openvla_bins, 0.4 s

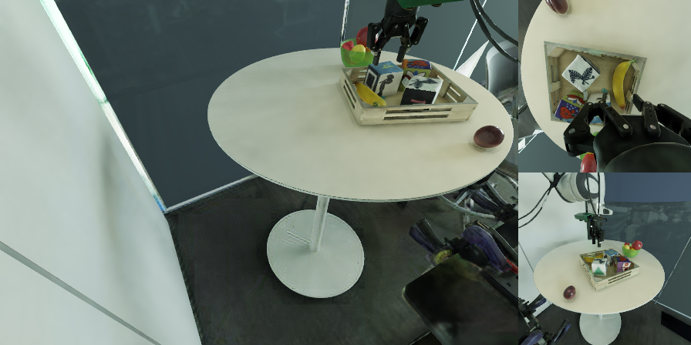R 356 -311 691, 8 71 70, -99 13 -2, 64. Camera 427, -7 -71 -70

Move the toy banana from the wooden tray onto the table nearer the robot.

128 128 128 128 128 128 185
